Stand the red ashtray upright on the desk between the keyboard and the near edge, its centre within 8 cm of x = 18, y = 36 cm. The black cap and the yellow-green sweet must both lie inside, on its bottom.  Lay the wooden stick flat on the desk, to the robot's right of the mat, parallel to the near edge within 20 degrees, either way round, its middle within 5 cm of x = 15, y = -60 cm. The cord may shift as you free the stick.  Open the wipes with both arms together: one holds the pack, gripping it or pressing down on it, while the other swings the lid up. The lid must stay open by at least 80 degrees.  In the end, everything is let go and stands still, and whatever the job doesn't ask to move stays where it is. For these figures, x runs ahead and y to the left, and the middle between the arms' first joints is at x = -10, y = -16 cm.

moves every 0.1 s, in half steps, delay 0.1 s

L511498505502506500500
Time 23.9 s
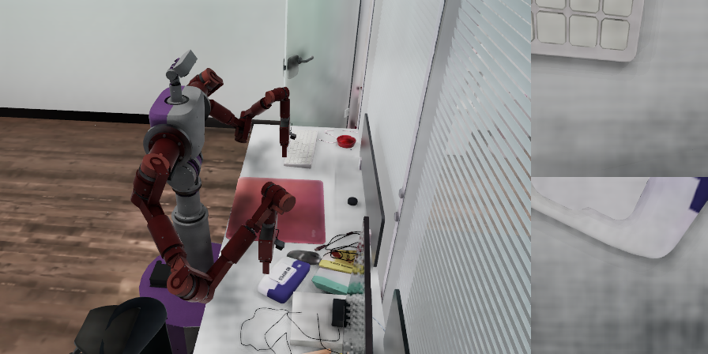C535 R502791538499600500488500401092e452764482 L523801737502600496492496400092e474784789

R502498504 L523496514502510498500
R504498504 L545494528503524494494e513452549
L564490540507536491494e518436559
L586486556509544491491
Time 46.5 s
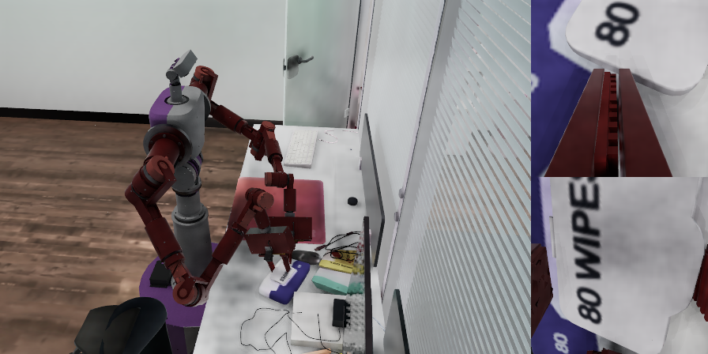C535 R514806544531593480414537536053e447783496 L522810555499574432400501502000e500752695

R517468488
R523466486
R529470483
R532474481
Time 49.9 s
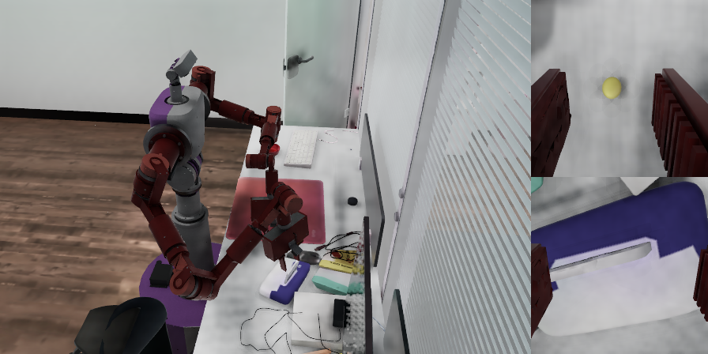C535 R521784528511599500436507423053e456762484 L507805580502593463400500493029e508735699

R496498484495448515495
R497498486497454510500
R497498488499462508500
R497498492499476506500e511504511
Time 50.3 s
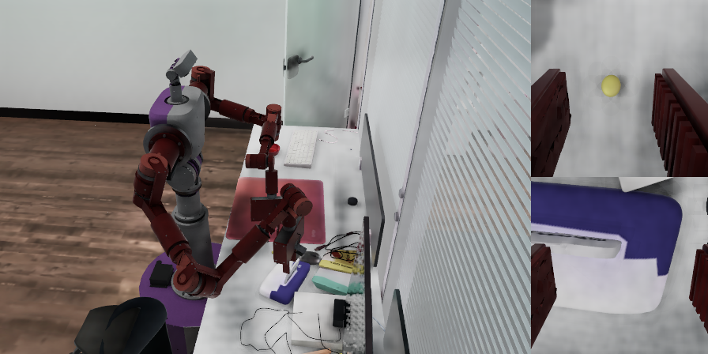C535 R520784526502600500468501405050e458760484 L507805580503593463400500493029e508733699

R500498496498486504500e511508513
R500500500500494502500
hold
hold
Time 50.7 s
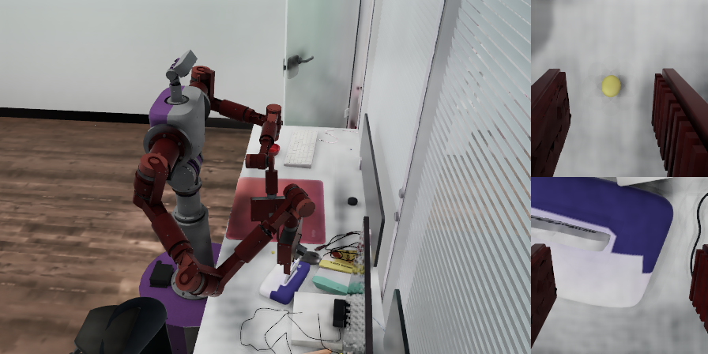C535 R520784525500600500473500404050e459760485 L507805580503593463400500493029e508733699

hold
L500508498502500500500
L500518496
L501536492504500500500
L503550490506500499500
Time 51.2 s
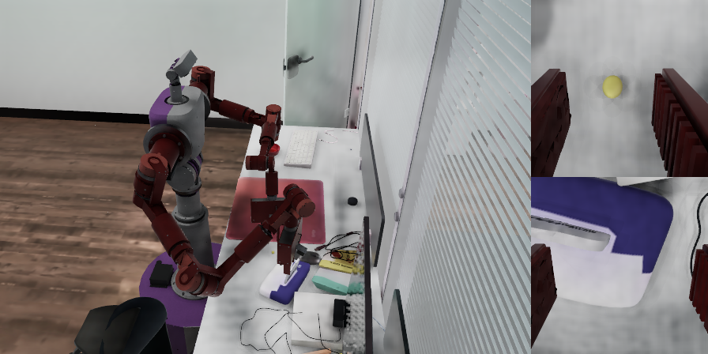C535 R520784525500600500473500404050e459760485 L508808579503593464400500492029e507734698

L499544492
L498536496
L500526498
L500518500
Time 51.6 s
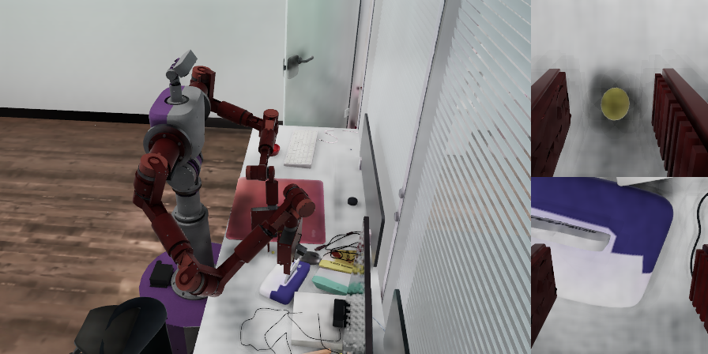C535 R520784525500600500473500404050e459760485 L508817578503594466400500492030e505738695

L498508500
hold
hold
hold
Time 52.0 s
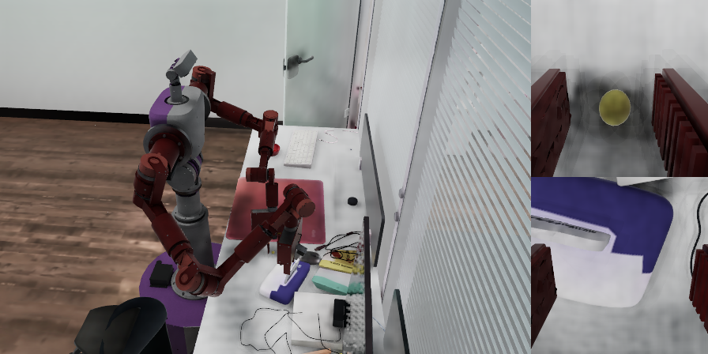C535 R520784525500600500473500404050e459760485 L508818578503594466400500492030e504739694

L500504498
L498508496
L498506498502500500478
L500502500502500500478
L500500500500500500494
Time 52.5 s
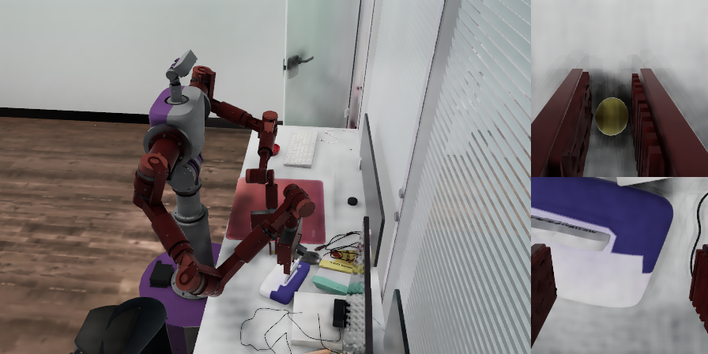C535 R520784525500600500473500404050e459760485 L508819577503594466400500492012e504739694

hold
hold
hold
L500488504500500500495
L501476508500500500506
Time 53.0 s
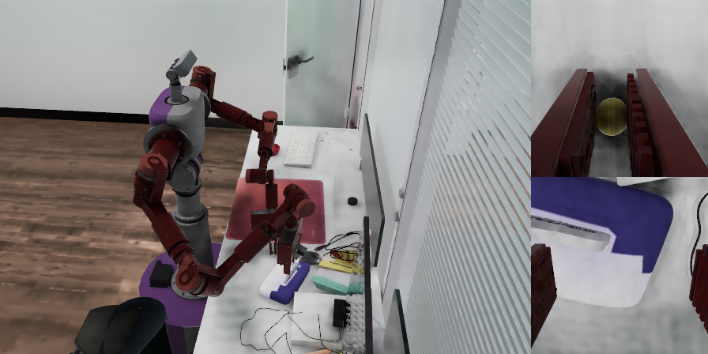C535 R520784525500600500473500404050e459760485 L507819578503594466400501493010e505738695

L502450522
L505428534
L515438569
L522454602502502500500
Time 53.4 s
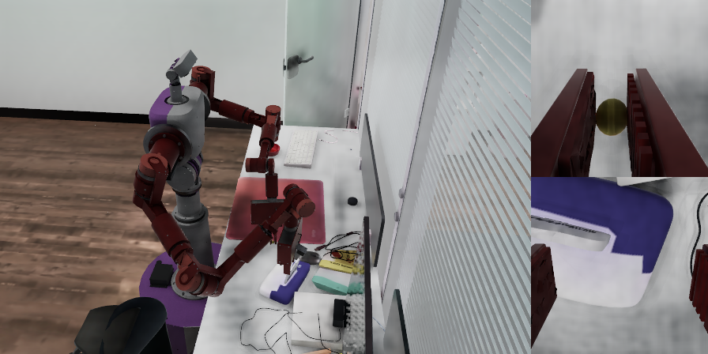C535 R520784525500600500473500404050e459760485 L508808584503594466400500493010e509734701

L528474620502504500500
L528490624
L530494626502502500500
L528496626504504500500e512526619
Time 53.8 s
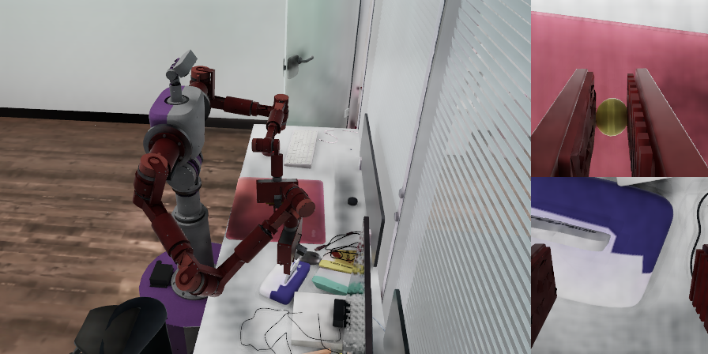C535 R520784525500600500473500404050e459760485 L514803613502595468400501496010e517733728

L528496626e501532618
L526498626502502502500
L526496626502504502500
L526494626
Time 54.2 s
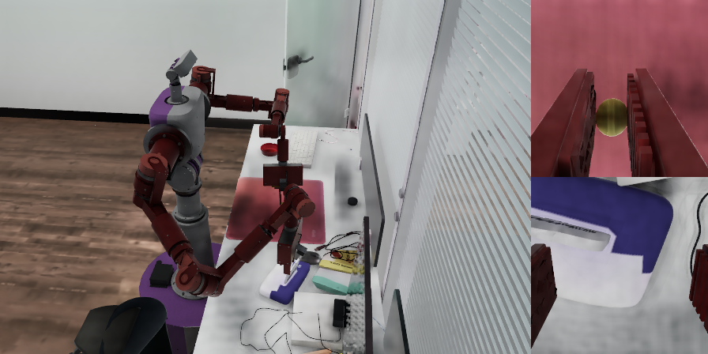C535 R520784525500600500473500404050e459760485 L519802636501595470400501499010e517736750

L524496626502502500500
L522496626504504500500e462526610
L520496627e452530607
L516500627502502500500
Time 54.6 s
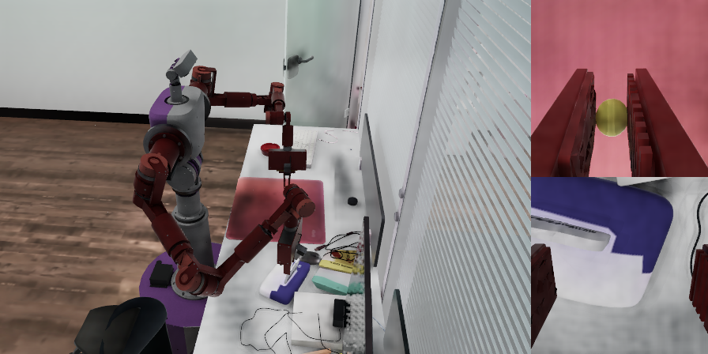C535 R520784525500600500473500404050e459760485 L524801667500596471400500502010e509739777

L513498629502504500500
L511498630502502500500
L504498628504502500500e426518592
L500498629e420522584
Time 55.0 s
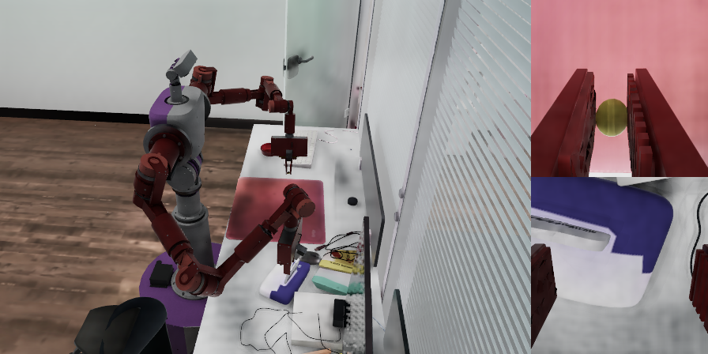C535 R520784525500600500473500404050e459760485 L526800694499596473400501506010e496740799

L492502627
L488502628502500502500
L480504629
L474504627500500500500e392498571
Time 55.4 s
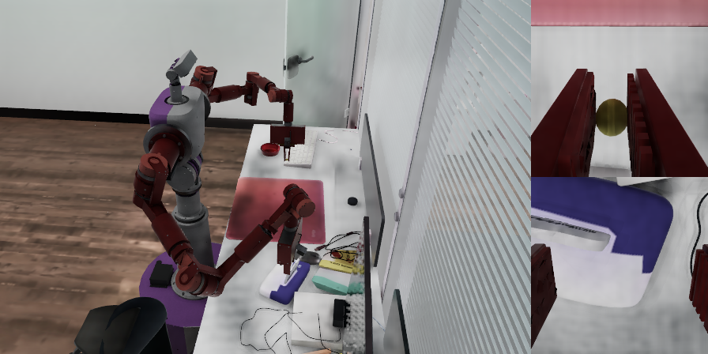C535 R520784525500600500473500404050e459760485 L523800722498597474400500507010e476740816

L464506626502500500500e386496563
L453508621
L451508619502502502500
L453508619
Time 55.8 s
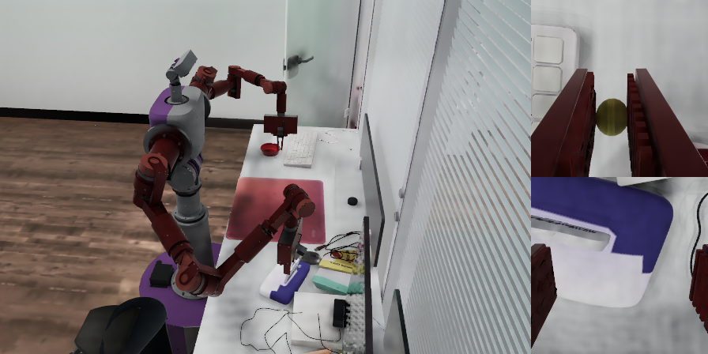C535 R520784525500600500473500404050e459760485 L515801748498597475400500510010e452736829

L460506602
L464506588
L476504561502500500500
L484502538
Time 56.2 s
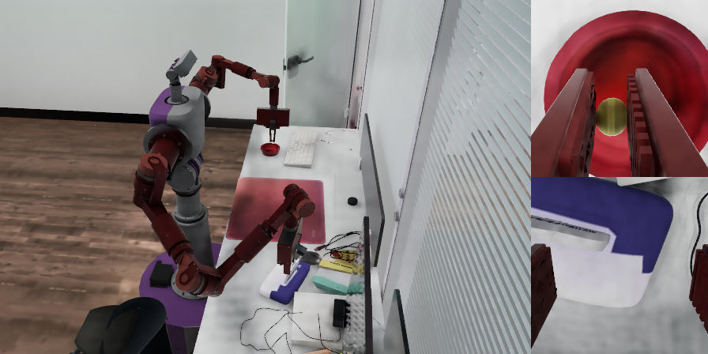C535 R520784525500600500473500404050e459760485 L508802765497597475400500510010e435727834

L494500517
L498500504
hold
hold
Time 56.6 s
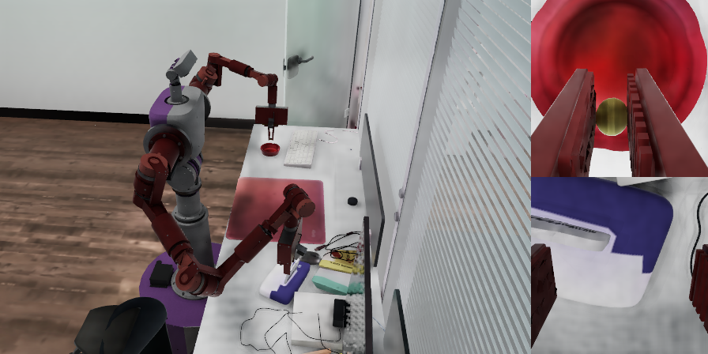C535 R520784525500600500473500404050e459760485 L506803768497597476400500510010e431725835

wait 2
L498510504
L499520506
L499540510
L499558512
L499554508
